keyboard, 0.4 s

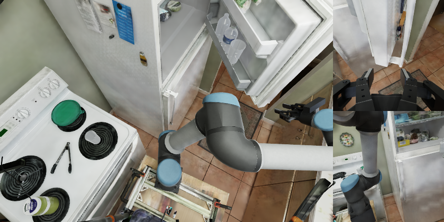R 573 766 402, -36 65 67, 87 -1 48, 48. Camera 1074, 0 89 45, 100 0 0

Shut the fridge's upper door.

> d14 f5 w17 k1 q8 l1 x1
